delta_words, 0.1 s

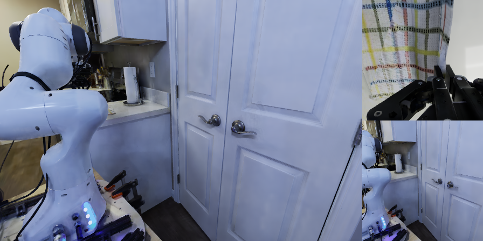R -662 205 1077, -4 99 9, -89 1 -46, 9. Camera 330, 0 34 94, 100 1 0

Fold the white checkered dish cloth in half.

R right 33 up 15 away 20 tipleft 1 close 8
